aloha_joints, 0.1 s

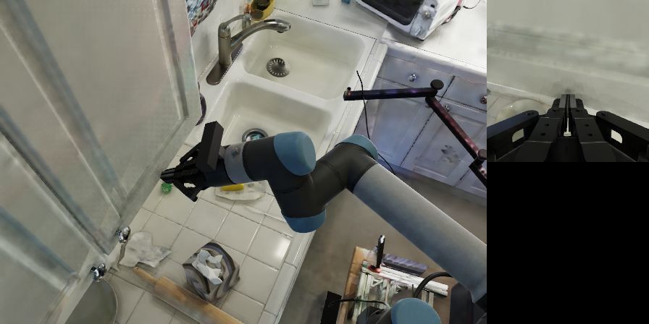R joints -213 -101 106 -148 -55 -24, 595 -57 507, 85 13 -50, 15 -99 0, 1. Camera 327 313 1263, 15 -50 -85, -96 -29 0
[-3.720, -1.762, 1.858, -2.575, -0.956, -0.419, 0.02]

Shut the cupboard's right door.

[-3.724, -1.772, 1.866, -2.571, -0.953, -0.422, 0.00]
